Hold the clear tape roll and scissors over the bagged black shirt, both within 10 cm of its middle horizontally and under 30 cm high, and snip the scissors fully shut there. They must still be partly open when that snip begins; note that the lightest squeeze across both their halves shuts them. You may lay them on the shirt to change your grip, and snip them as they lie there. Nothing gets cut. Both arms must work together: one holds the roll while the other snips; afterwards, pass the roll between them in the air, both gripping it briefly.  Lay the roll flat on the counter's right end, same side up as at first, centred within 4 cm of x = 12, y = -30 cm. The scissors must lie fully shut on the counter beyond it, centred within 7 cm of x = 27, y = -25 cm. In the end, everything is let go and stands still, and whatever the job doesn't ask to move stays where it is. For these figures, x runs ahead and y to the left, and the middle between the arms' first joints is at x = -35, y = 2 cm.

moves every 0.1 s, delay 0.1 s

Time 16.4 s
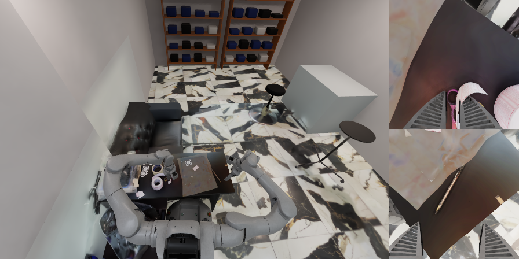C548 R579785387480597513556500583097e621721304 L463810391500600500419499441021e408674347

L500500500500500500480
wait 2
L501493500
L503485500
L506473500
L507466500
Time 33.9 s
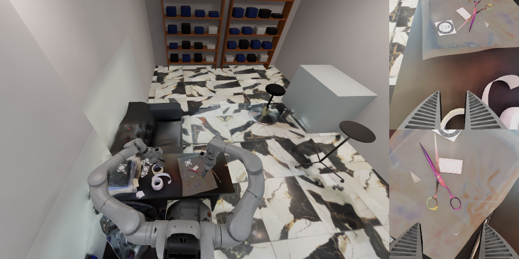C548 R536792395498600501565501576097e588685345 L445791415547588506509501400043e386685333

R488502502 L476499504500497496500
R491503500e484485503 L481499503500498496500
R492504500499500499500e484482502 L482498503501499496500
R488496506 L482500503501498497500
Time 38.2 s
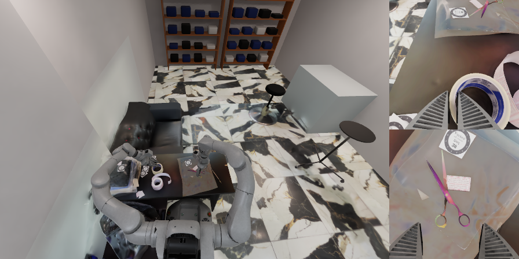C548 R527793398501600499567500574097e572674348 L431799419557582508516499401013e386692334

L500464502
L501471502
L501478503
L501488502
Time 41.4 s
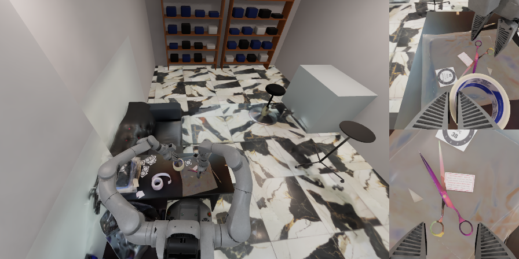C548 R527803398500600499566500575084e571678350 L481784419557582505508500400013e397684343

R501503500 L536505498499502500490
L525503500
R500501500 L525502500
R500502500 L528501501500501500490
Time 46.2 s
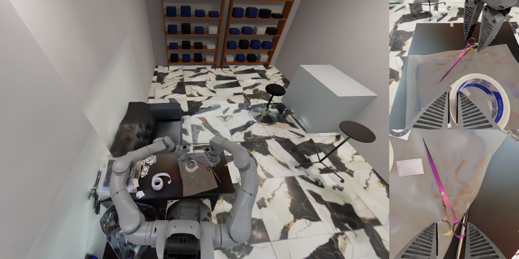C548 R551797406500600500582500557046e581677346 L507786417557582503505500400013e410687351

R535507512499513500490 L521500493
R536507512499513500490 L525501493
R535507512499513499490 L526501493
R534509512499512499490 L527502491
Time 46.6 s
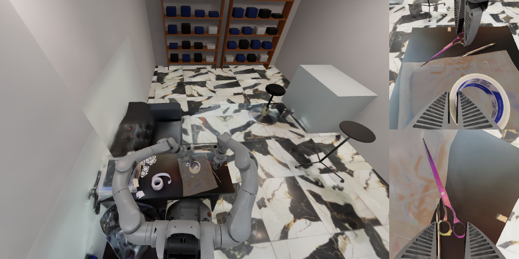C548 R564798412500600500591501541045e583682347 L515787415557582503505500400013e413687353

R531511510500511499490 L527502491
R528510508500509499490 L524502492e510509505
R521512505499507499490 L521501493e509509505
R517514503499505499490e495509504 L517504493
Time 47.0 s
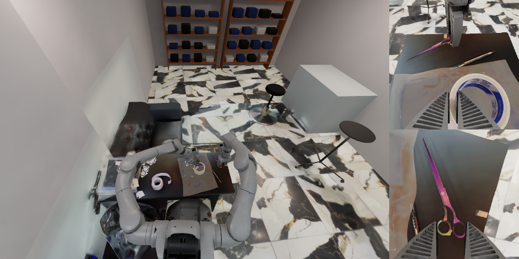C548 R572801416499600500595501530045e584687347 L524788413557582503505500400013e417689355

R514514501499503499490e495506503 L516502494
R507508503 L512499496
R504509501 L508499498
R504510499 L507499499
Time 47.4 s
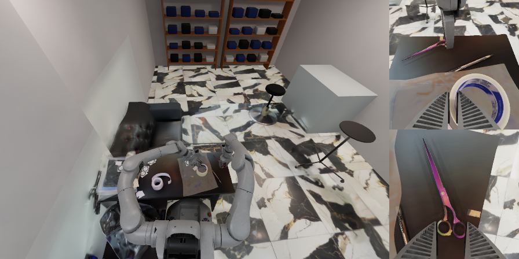C548 R575805417499600499597501526045e582690349 L529789410557582503504500400013e420690356

R504510499 L507499499
R504509499 L507498499
R504509499 L506498499
R504506500 L504498499
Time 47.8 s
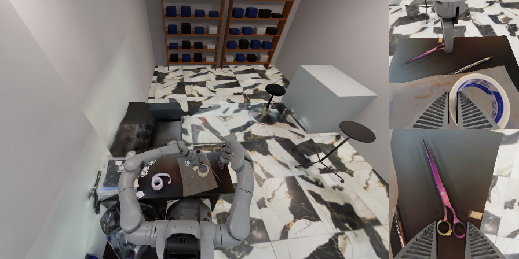C548 R575807417499600499597501526045e582691349 L531789410557582503504500400013e421691356

R504506500 L502498500
R504507499 L502498500
R504507499 L502498500
R504505499 L502498500
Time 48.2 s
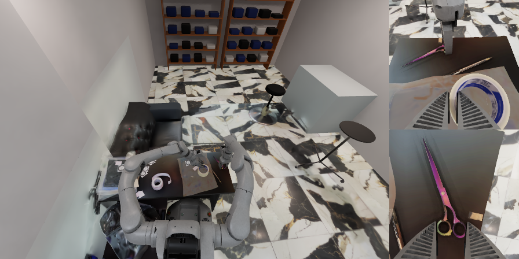C548 R576809417499600499597501526045e582692349 L531789410557582503504500400013e422691356

R504503499
R503502500
R504502500
R504503499
R503502499
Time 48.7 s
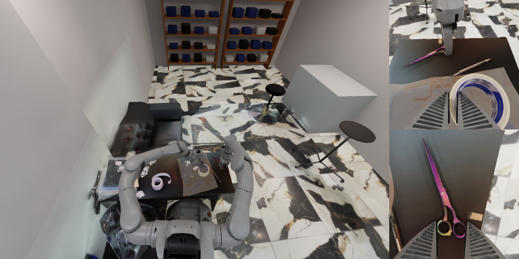C548 R576809417499600499597501526045e582692349 L531789410557582503504500400013e422691356

R502501499
hold
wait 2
R500500500500500500515
R500500500500500500515
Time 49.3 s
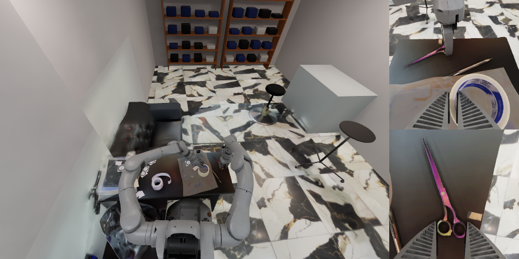C548 R576809417500600499597501526046e582692349 L531789410557582503504500400013e422691356

R500500500500500500514
R500500500500500500505
hold
hold
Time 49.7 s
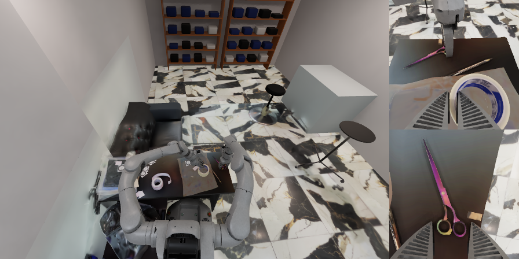C548 R576809416499600499597501526058e583691349 L531789410557582503505500400013e422691356

hold
R500495500
R500491500
R498481499501499500500
R496473496501497501500
R489469493502493503500
R484469491503489503500
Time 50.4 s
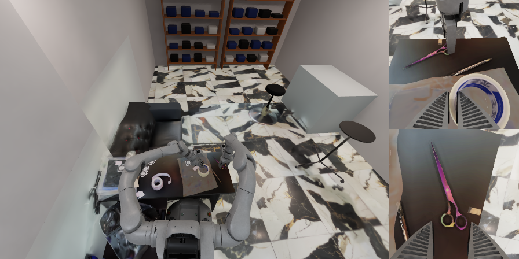C548 R575801414498600499595502531058e586684346 L531789410557582503505500400013e422691356

R478472489505486504496
R474475487506483506500
R472476486506482507500
R471475486506483507500
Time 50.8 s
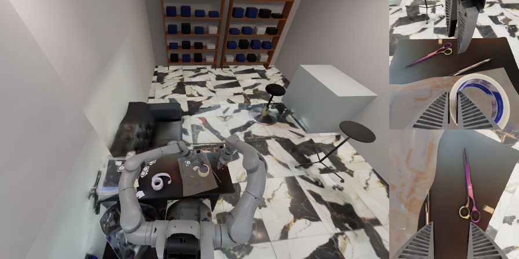C548 R567793407492600505586504552055e593672338 L531789410557582503505500400013e422691356

R471475485506483506500
R471476485506482506500
R472477484506482506494
R473477484506483506494
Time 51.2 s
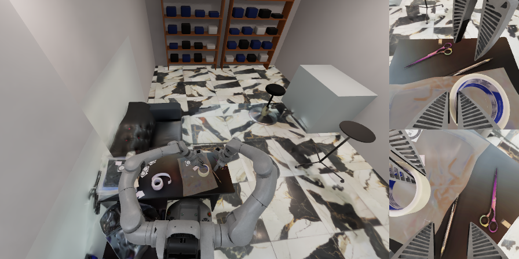C548 R556785401483598509569505572052e600666328 L531789410557582503505500400013e422691356

R474478483505483506494e518498479
R474478483505483506500e517500481
R472477483505483506500
R473477483506483506500
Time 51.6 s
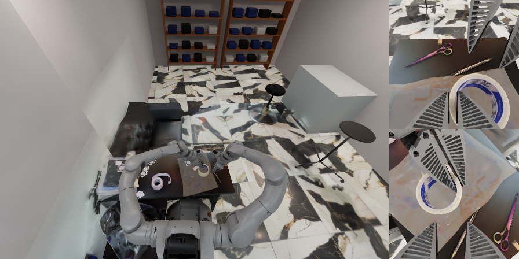C548 R545777394473596510549504587047e606665321 L531789410557582503505500400013e422691356

R475485485505485505500
R475491487504486504500
R476506492503490503495
R477517497502494502495e500514511
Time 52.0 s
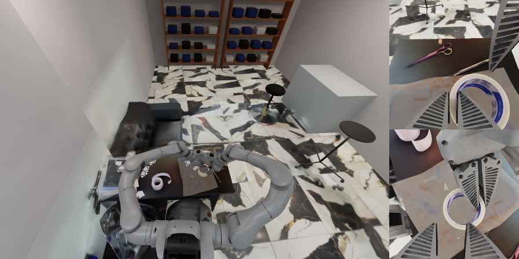C548 R536775389466593510532501595044e609665318 L532789410557582503505500400013e422691356

R485513499501497501500e500512509
R490516498
R491517501
R489517500
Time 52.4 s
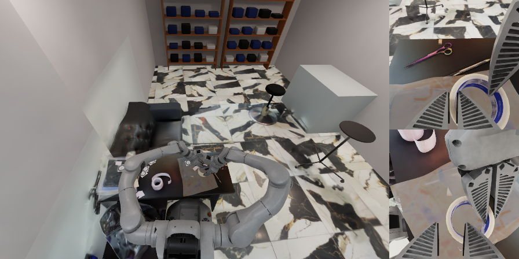C548 R531782389465593511530500595042e608669321 L532789410557582503505500400013e422691356

R490513500
R492510501
R493507502
R494505502
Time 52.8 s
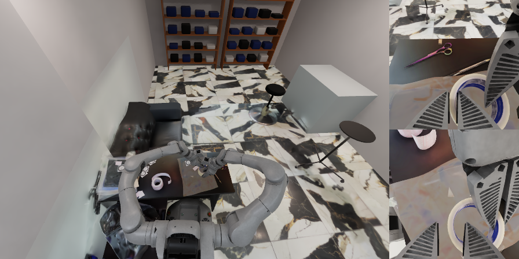C548 R529787389465593510530501596042e607671324 L532789410557582503505500400013e422691356

R494504502
R494503502
R495503502
R495503502
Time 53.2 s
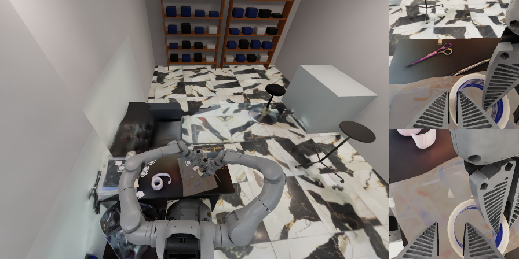C548 R528789389465593510529501596042e606672325 L532789410557582503505500400013e422691356

R495502502
R496501502
R497499502
R497498502
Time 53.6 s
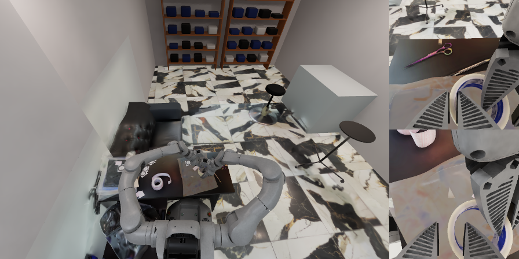C548 R527791389465593510529501596042e606673326 L532789410557582503505500400013e422691356

R497497502
R497497502
R498498502
R499499501
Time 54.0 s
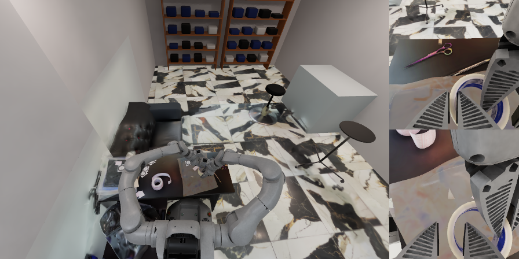C548 R527790390465593510529500596042e606673326 L532789410557582503505500400013e422691356

hold
hold
hold
R500500500500500500460
R500500500500500500460
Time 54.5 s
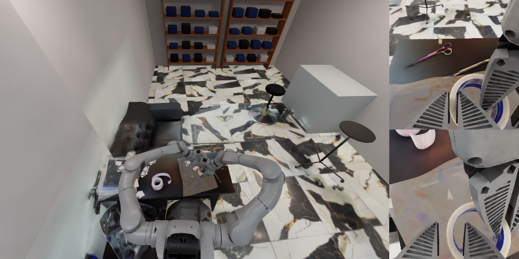C548 R527790390465593510529500596021e606672326 L532789410557582503505500400013e422691356

R500500500500500500479
R500500500500500500488
R500500500500500500488
R500500500500500500488
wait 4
L500500500500501500526
L500500500500501500526
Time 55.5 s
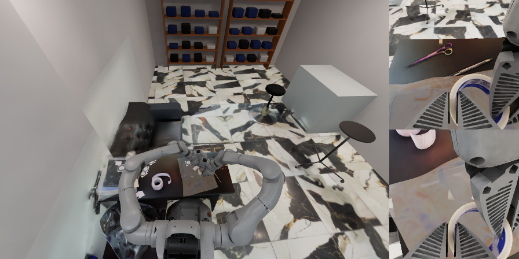C548 R526790390465593510529501596012e606672326 L531789410557582502504500400017e422691356

L500500500500500500521
hold
hold
hold
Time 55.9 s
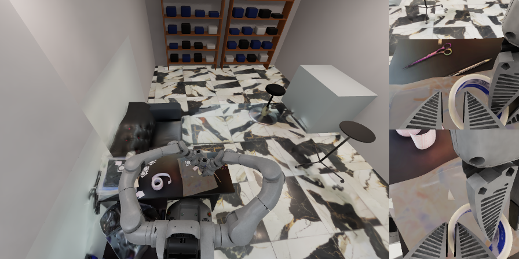C548 R526790390465593510529501596012e606673326 L532789410557582502504500400038e421690356

hold
L497495500
L494490500
R506500500 L488478499
R511500499 L483470498
R510500499 L487476500
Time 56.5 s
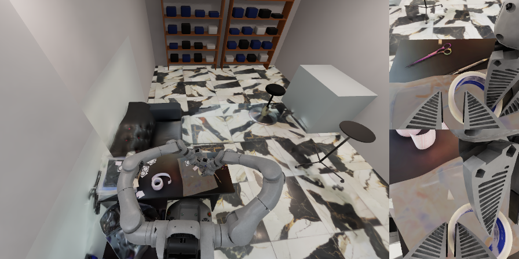C548 R528790390465593510529501596012e607673325 L527782409557582502504499400038e418687355

R519501497 L485477500
R531502496 L481473497
R527501497 L483475499
R526500498 L484480500
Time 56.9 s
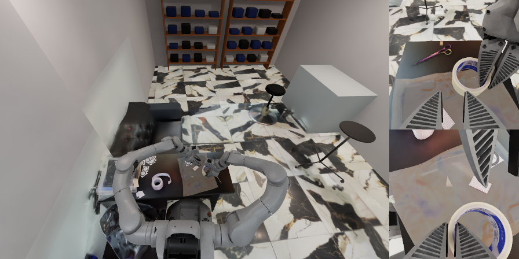C548 R537791389465593510530501596012e611674319 L521774409557582502504500400038e413683352

R532503496 L483482498e485497492
R535503496e520520476 L482482499e485497491
R522500499e515520483 L488491498
R523502498 L489492499
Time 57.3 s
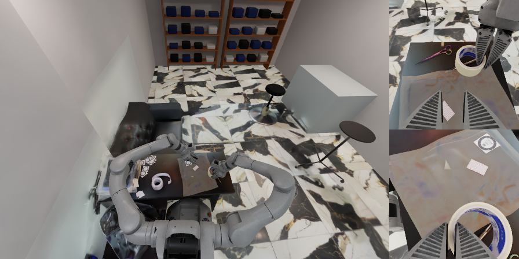C548 R549792387465593510529500596012e617679312 L515768408558582502504500400038e408680349

R531505497 L487489499
R536506497 L485487499
R522501499e510521483 L490491499
R522502499e510526482 L493495500
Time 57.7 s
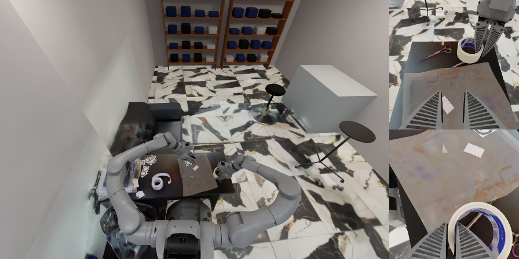C548 R561793386465593511529500596012e621684304 L511764408558582502504500400038e405679347

R529508495 L494496500
R531510494 L494496499
R517503499 L496497499
R512506499 L498499500
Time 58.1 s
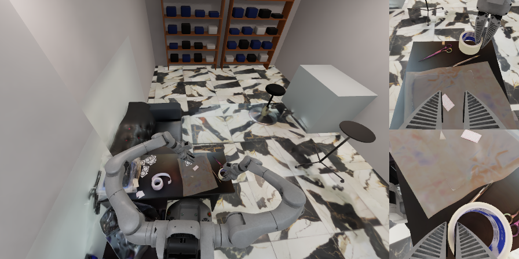C548 R570796384465593510530501596012e623692299 L509763408558582502504500400038e404678346

R514511497e502515493
R514512497e502516493
R508508497
R504508498
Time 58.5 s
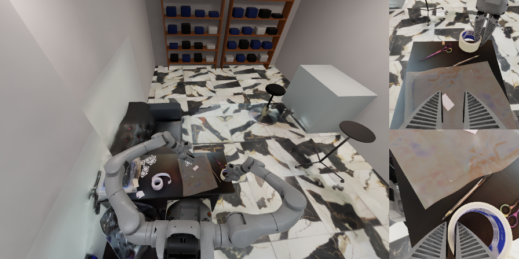C548 R575799383465593511530500596012e624695296 L509763408558582502504500400038e404678346

R501509499
R501509499
R501507499
R501506500
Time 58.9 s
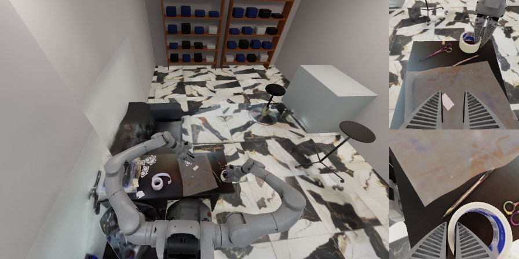C548 R575802383464593510530501596012e624696296 L509763408558582502504500400038e404678346

R500505500
R500505500
R500504500
R500503500
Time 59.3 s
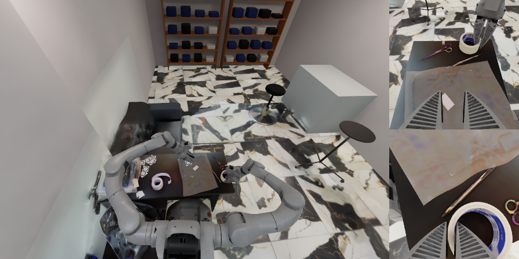C548 R576804383465593510530501596012e624696297 L509763408557582502504500400038e404678346

hold
hold
hold
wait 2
R500500500500500500524
